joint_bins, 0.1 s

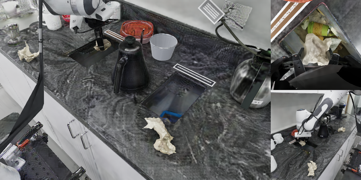R joints 9 36 14 -103 -16 145 69, 637 254 6, 13 4 -99, -62 -78 -11, 60. Camera 117 -432 557, 52 47 -72, 67 -74 0

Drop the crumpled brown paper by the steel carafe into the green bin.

128 128 128 128 128 128 128 58
